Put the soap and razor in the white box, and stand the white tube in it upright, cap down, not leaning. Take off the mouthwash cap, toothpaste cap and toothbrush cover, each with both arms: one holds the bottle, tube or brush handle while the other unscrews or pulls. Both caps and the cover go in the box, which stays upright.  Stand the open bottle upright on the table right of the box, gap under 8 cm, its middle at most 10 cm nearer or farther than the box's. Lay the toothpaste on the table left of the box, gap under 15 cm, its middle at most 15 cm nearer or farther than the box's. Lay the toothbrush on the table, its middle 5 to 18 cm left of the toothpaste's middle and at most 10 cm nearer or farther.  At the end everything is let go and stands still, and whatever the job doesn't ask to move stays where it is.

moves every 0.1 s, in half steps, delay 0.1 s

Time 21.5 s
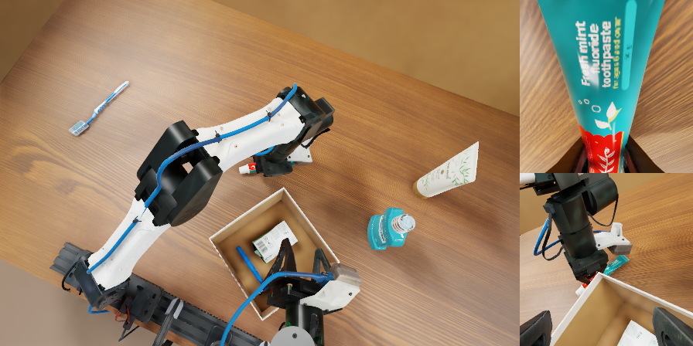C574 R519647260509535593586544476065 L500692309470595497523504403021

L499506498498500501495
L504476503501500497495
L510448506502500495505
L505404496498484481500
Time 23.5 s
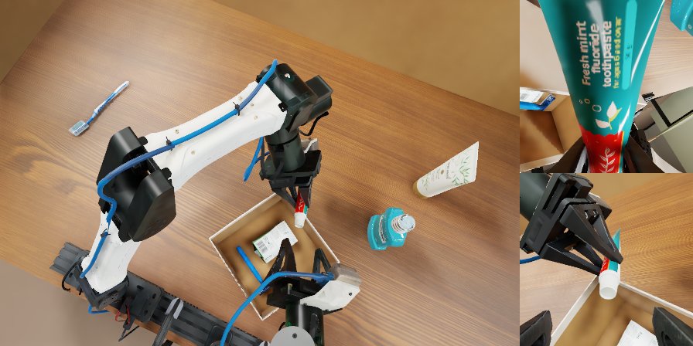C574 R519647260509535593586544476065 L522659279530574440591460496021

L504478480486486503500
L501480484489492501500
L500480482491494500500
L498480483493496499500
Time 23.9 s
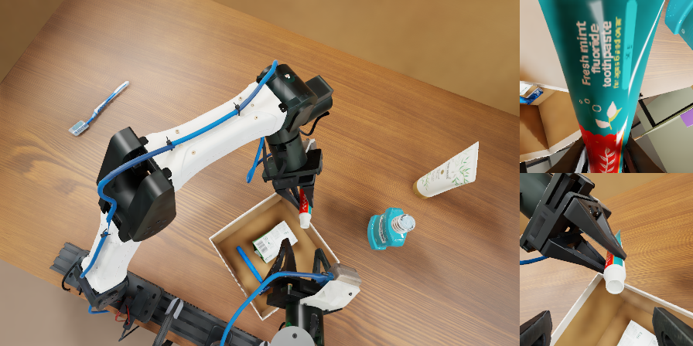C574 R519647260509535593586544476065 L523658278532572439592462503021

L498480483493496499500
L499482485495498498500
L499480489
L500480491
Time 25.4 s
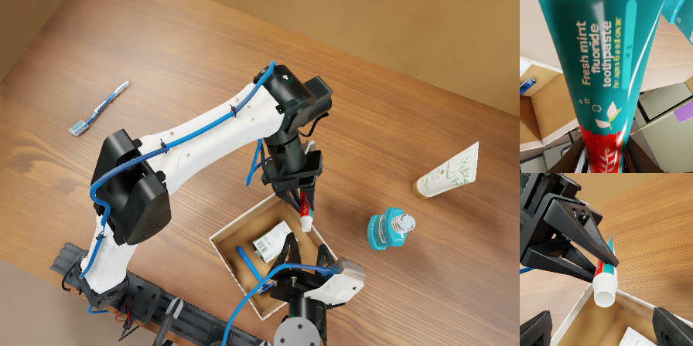C574 R522648263511536593585545472065 L523656276534570437592461506021

R494518538493490499500
R491516531495488498500
R486508518499490498500
R487508506498490496500
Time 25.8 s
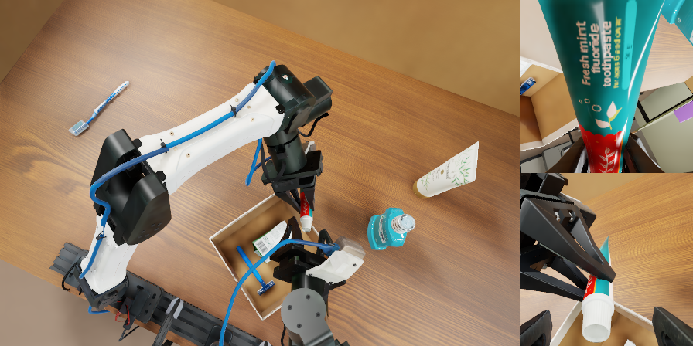C574 R522652269511539591585545471065 L523656276534570437592461506021

R489506501498492496495
R493506499498494496495
R496506500498496496490
R496506500498496496490
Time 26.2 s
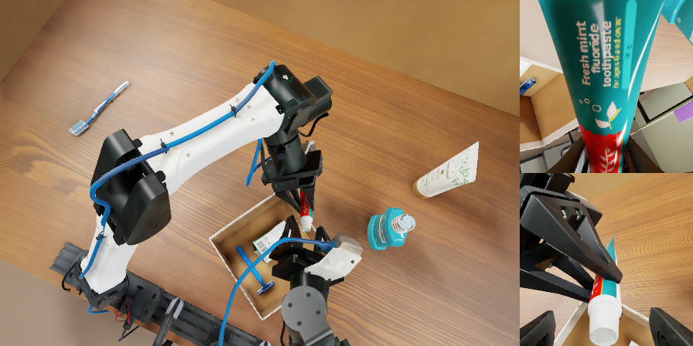C574 R522651270509539592585545473059 L523656276534570437592461506021

R496508500498496496490
R496506497498496496490
R498506496496498497490
R499506498497498499490
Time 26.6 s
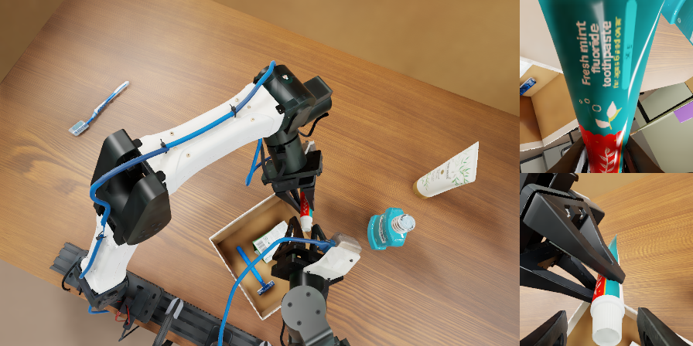C574 R521651270508539592586544474043 L523656276534570437592462506021

R499506498497500499490
R499504498497500499490
R501504497499500498490
R502502499500500500490
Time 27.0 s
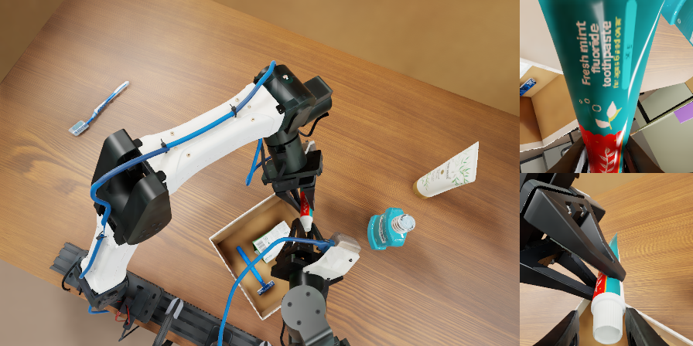C574 R521652270507539592586544474028 L523656276534570437592462506021

R502502499500500500490
R500502500500500500490
R497502499500500500491
R497500499500500500491
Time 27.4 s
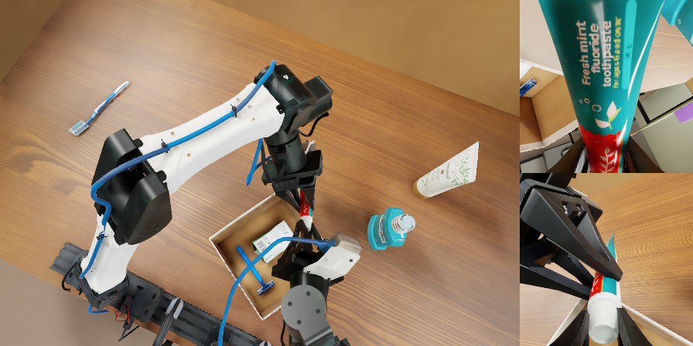C574 R521652270508540591586543474017 L523656276533570437592462506021

R500500500501500502495
R500502500501500502495
R499500498498490477495
R499498498497480453505
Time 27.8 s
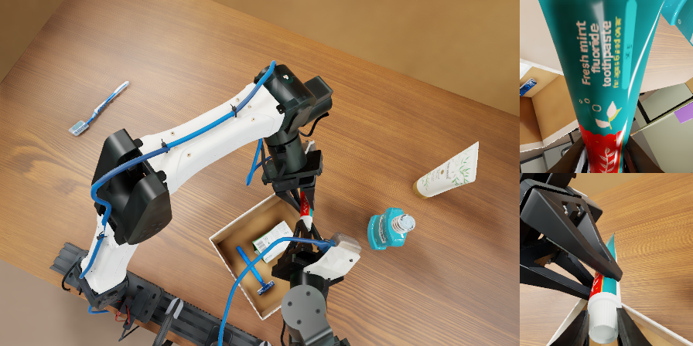C574 R521652270508540591587542474017 L523656276533570437592462506021

R498494496496464413500
R497490493494452383500
R495488489493442361500
R494486487492438351500
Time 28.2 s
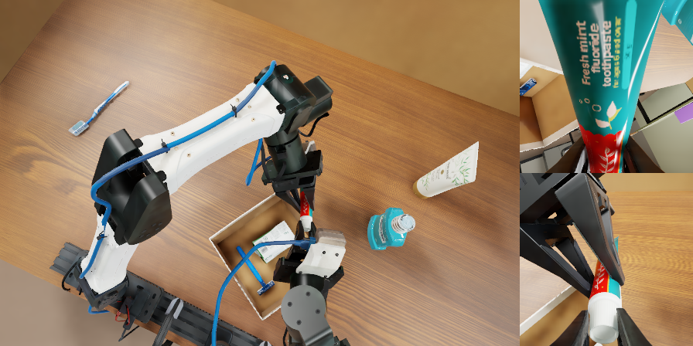C574 R521652270509539592599504489017 L523656276533570437592462506021

R494486487490436347500
R494486487491436344500 L497502504
R492486488492442364500 L497504504
R493488490493450385500 L497502504
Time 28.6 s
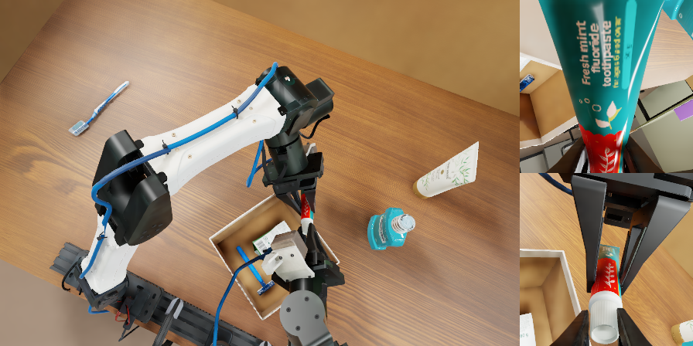C574 R522652268509538592568430522017 L523655275533570436592462506021

R492484488497466426500
R493482486501480457500
R494490487501490479500
R500502491497496490500
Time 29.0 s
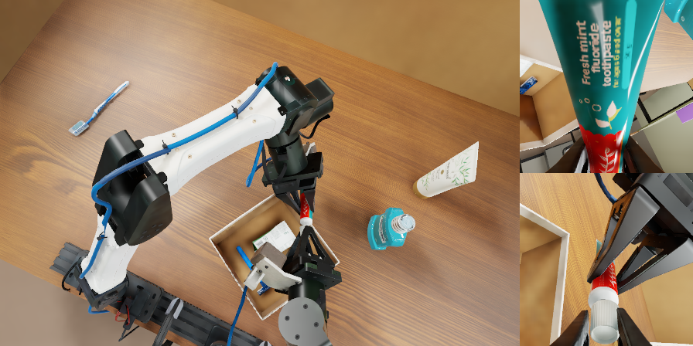C574 R520650266507537593542415531017 L523656276532570437592462506021

R505508493495500494500
R505506496
R505500496
R503500496
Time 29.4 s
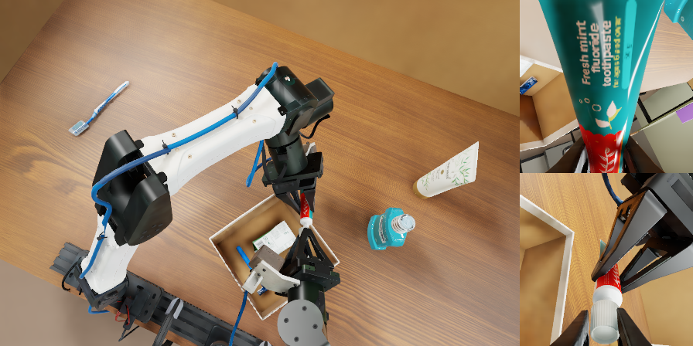C574 R520651265507539592539414533017 L523656276532570437592462506021

R503500496
R504498498
R504498498
hold
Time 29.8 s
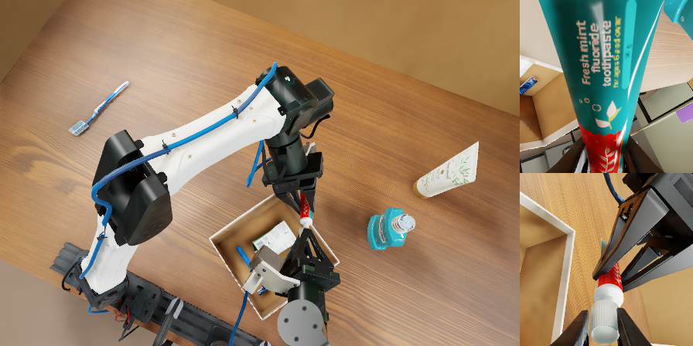C574 R520651265507539592538414534017 L523656276532570437592462506021

hold
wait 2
R497486486503500501500
R495472471505500502500
R477482471486502516500
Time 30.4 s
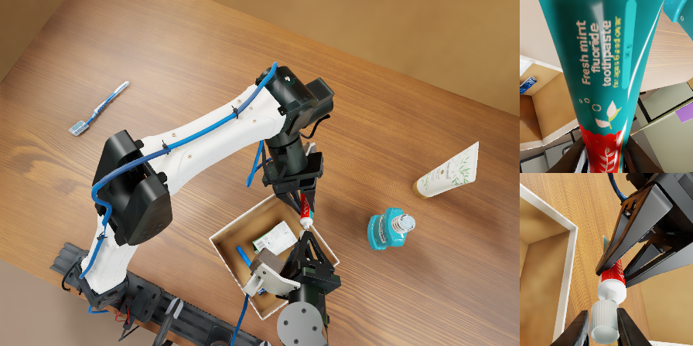C574 R520651263507540592537414535017 L523656275533570437592462506021

R464500475464508531500
R463504492449520541500
R462510500440530547500
R461518501436536547500 L472500516506498504500
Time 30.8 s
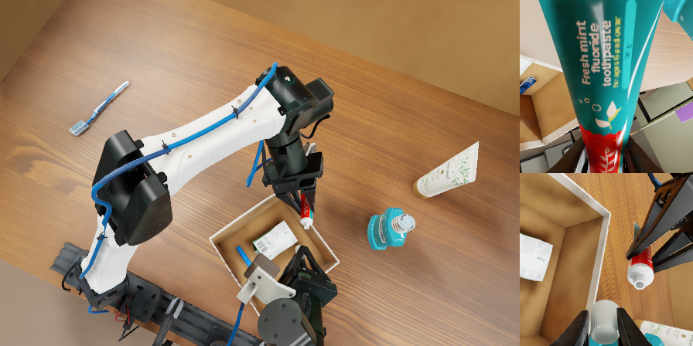C574 R518654257510566574544430557017 L523656275533570437592462506021

R462528499433538546500 L443500530512498507500
R456536492433540546500 L400504546522502514500
R452546488431538545500 L371500554534508515500
R449558482434536543500 L347502546536516520500
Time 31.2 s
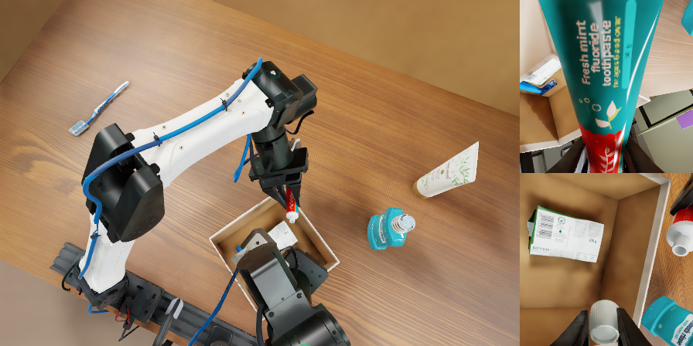C574 R515659255512589544562459567017 L514658280530573439594467507021

R449564482437536540500 L336512537538522524500
R460584482453528532500 L333530523535528525500
R468604484467520523500 L331542513531534527500
R479606488481512516500 L348562498531538527500
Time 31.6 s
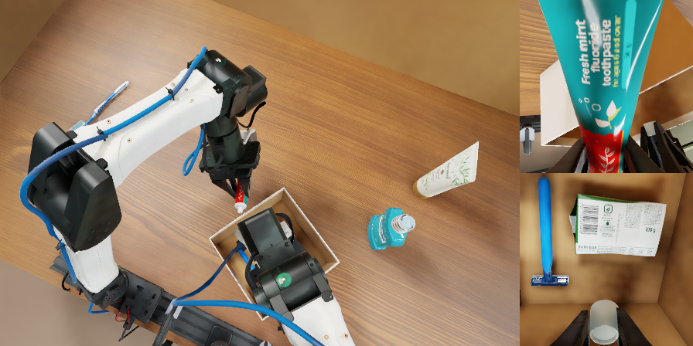C574 R510670254504599515576487564017 L489661284517583447598478497021

R492606479485508510500 L367578491533542526500
R497586484490504507500 L396588482537544526500
R499572485491504504500 L417590480540542527500
R500554487493504503500 L438582488536534525500
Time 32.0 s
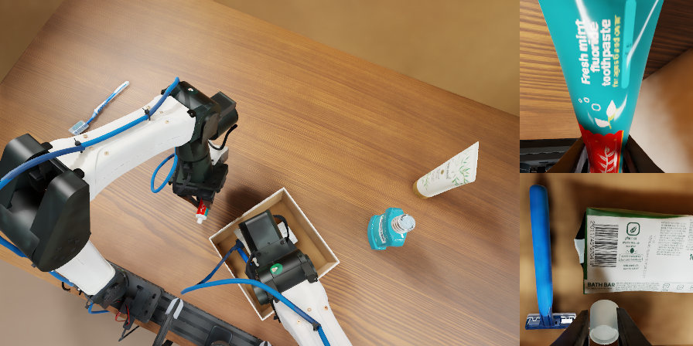C574 R508684254500599513577492563017 L471676281500591458597490479021

R499544485493502503500 L454574491530526521500
R500532487493502503500 L466560503519516515500
R500524487493502503500 L476550505512510512500
R498520487493502503500 L486536507507506510500
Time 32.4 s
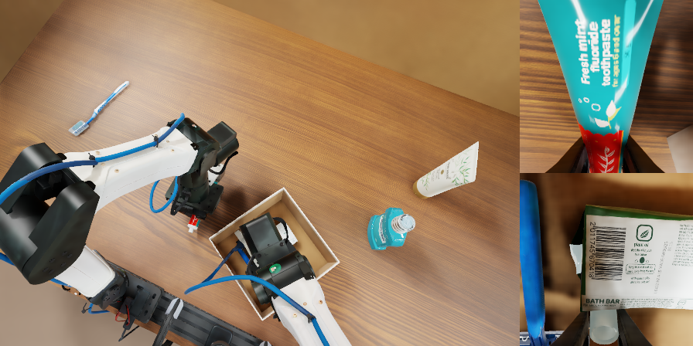C574 R508689254500599513578492563017 L466688279491595470595499468021

R498518487493502503500 L486532503504504509500
R500518487493502503500 L487520500504504509500
R500518487493502503500 L487510500503504507500
R499516489493502503500 L487508502503504507500
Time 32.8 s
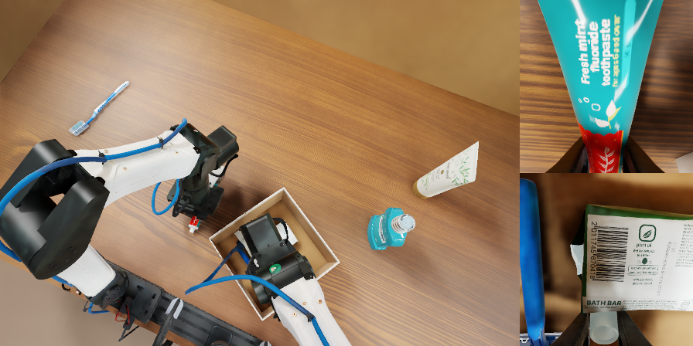C574 R508690253500599512578493563017 L465692279491595471595499468021

R499508494 L488506503503504507500
L488506503503504507500
L490506503503506507500
L490506503503504507500
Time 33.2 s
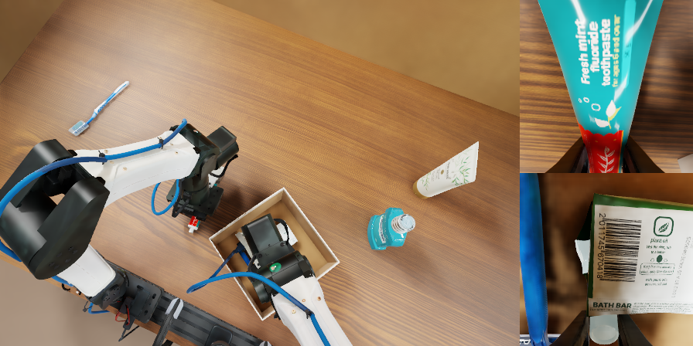C574 R508691252498600509578495562017 L465692279490595471595500467021

L492504502501504506500
L493504499
L496504500
L496504502
